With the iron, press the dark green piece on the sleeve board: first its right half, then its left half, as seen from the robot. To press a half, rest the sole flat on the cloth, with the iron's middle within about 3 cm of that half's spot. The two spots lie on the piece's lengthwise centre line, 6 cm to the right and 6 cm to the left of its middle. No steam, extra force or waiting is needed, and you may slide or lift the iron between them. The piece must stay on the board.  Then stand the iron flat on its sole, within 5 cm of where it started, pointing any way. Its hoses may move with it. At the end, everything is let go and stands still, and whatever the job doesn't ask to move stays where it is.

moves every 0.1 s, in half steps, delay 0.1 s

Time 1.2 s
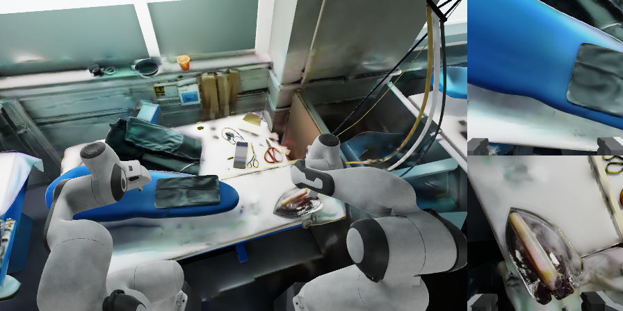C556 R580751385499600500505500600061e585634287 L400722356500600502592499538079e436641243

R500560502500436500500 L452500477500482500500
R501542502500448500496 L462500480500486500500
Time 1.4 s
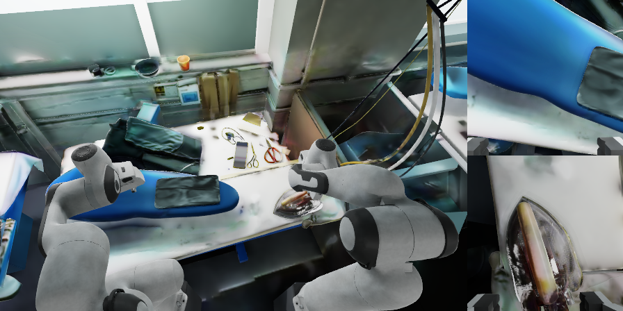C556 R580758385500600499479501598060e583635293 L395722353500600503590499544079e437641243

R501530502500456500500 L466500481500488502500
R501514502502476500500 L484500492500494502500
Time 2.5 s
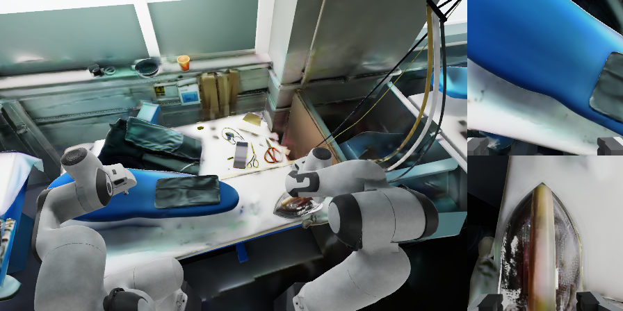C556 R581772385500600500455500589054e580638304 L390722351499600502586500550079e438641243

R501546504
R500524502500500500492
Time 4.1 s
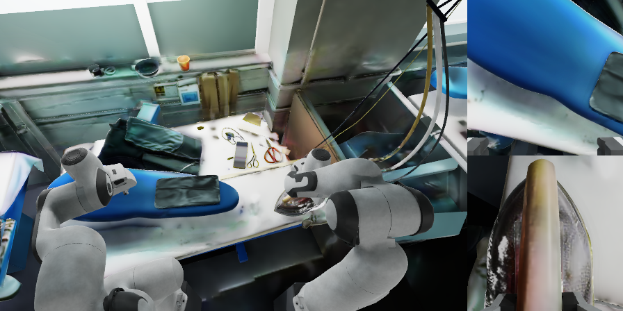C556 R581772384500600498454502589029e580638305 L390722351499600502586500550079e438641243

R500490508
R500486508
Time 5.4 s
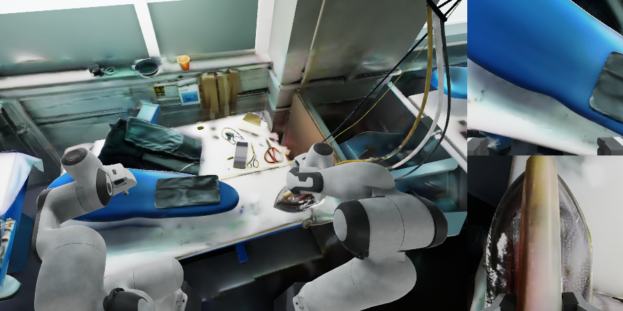C556 R579760385500600500454500589029e583635295 L390722351499600502586500550079e438641243

R416388499500506500490
R380424500498510500490
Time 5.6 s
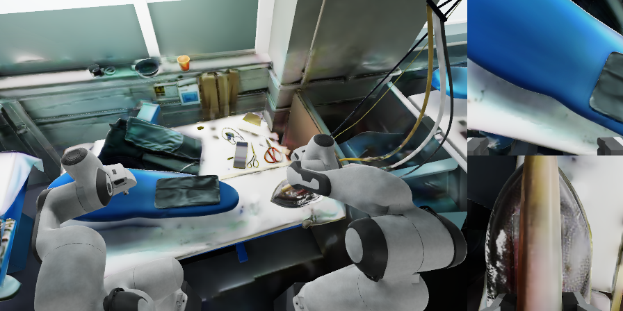C556 R573747385499600500456499590029e585633285 L390722351499600502586500550079e438641243

R368448501498514500490
R359478501498518500490
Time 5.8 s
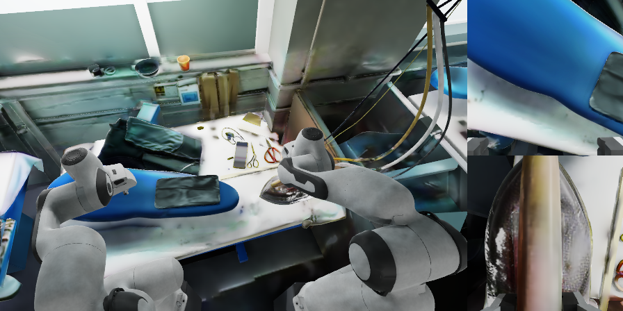C556 R561740385500600500460500592029e584633282 L390722351499600502586500550079e438641243

R357492503498520500490
R355500502498520500490
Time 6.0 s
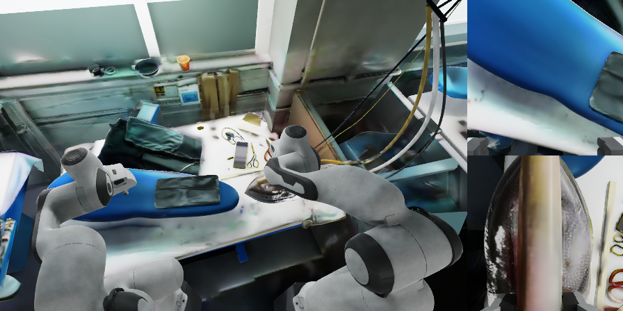C556 R546738385500600500466500594029e582633284 L390722351499600502586500550079e438641243

R354500504500520502490
R354498504500520502490
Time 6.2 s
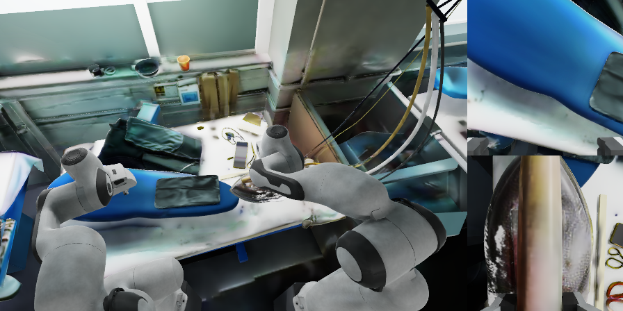C556 R531738385500600500473500596029e577634288 L390722351499600502586500550079e438641243

R353498502498520501490
R353500502498518500490
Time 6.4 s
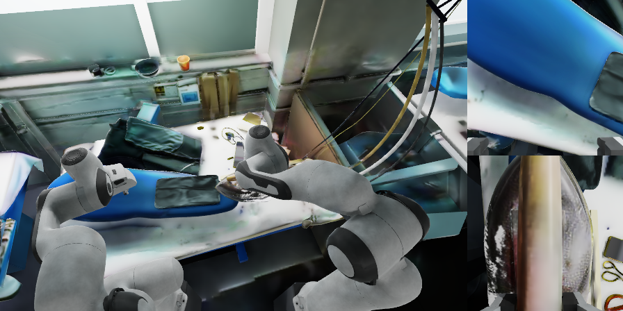C556 R517738385500600501481499598029e573635292 L390722351499600502586500550079e438641243

R353500502498514500490
R355500502498510500490
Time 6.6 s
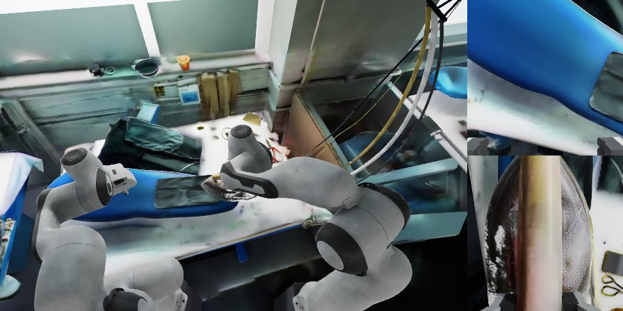C556 R502738385500600501487499599029e567637297 L390722351499600502586500550079e438641243

R355500502498506500490
R371508502
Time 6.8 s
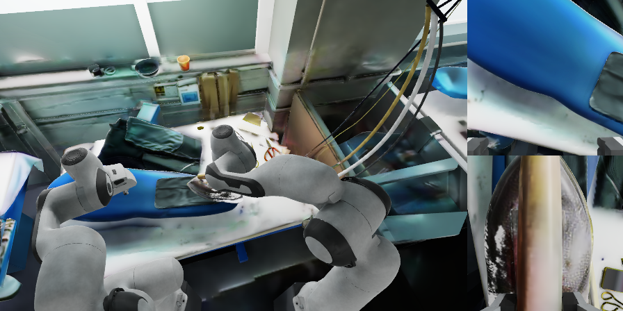C556 R487738384500600501490499599029e561640302 L390722351499600502586500550079e438641243

R386516500
R428532500
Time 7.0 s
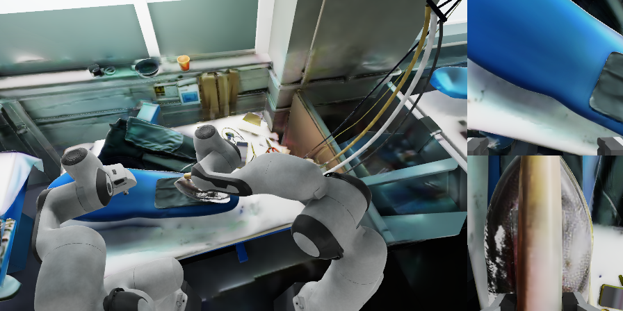C556 R474738385500600501490499600029e555644307 L390722351499600502586500550079e438641243

R452540502
R481542501
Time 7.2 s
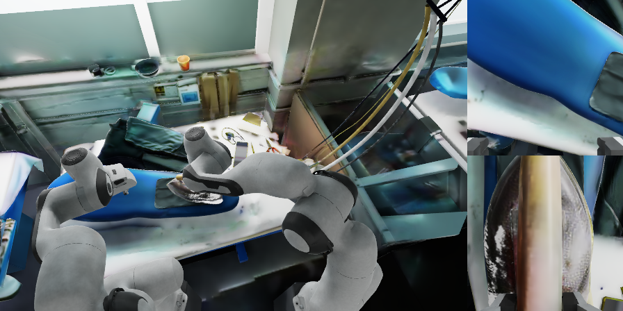C556 R468742385501600501490499600029e551647310 L390722351499600502586500550079e438641243

R490536498
R495528497
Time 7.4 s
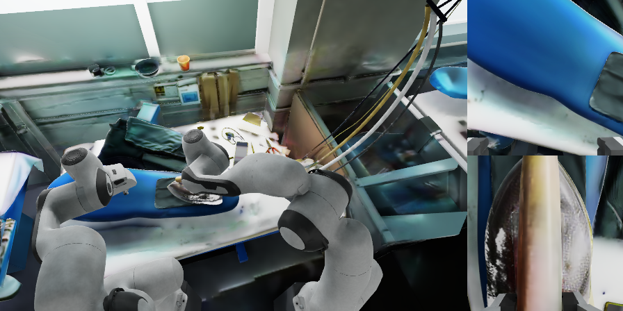C556 R466745385501600501490499600029e550649311 L390722351499600502586500550079e438641243

R495528497
R495520497
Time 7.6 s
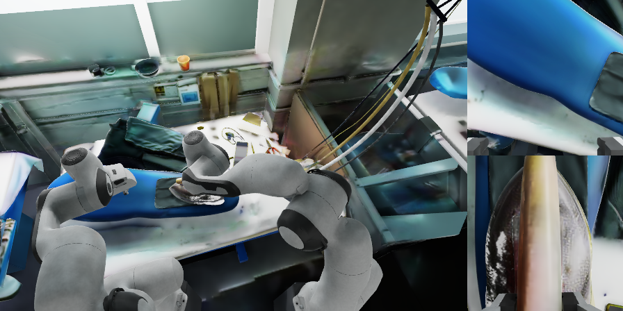C556 R466747385500600501490499600029e549649312 L390722351499600502586500550079e438641243

R497516495
R499512496
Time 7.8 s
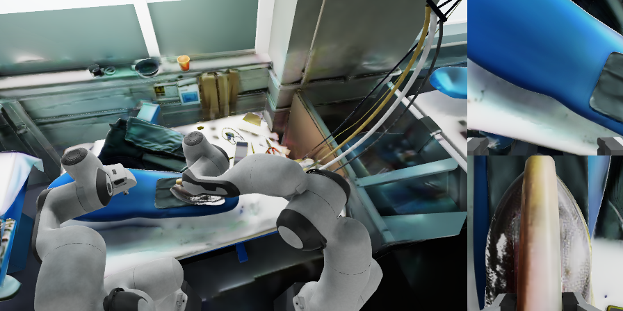C556 R466747385500600501491499600029e549650312 L390722351499600502586500550079e438641243

R499512496
R499512496
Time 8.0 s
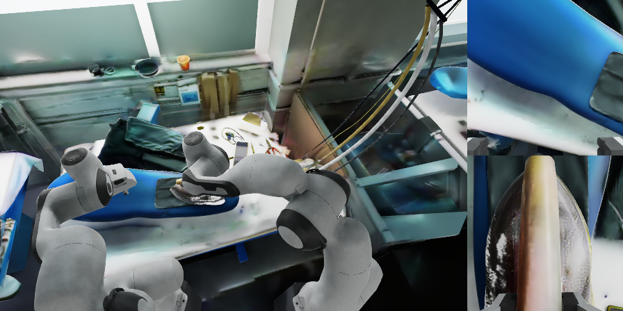C556 R466747385500600501490499600029e549650312 L390722351499600502586500550079e438641243

R499512496
R499512496
R499510498
R500508498
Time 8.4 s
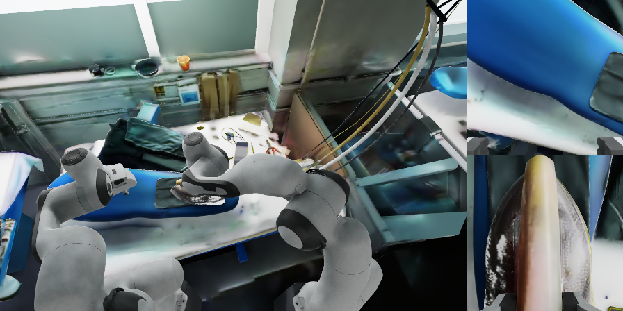C556 R466748385500600501490499600029e549650312 L390722351499600502586500550079e438641243

R500508498
R500508498
R500506498
R502506499
R502506499
R502506499
R502506499
R502506499
R502506499
R502506499
R500488498
R499472498
R462460494
